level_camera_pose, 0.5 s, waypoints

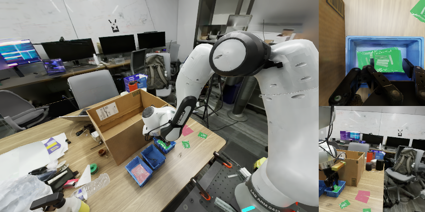R -2 690 512, 23 96 19, 66 -1 -75, 55. Camera 738, -3 59 81, 100 5 0
R500672378523596519566499425055

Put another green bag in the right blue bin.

R500672378523595520566499425017
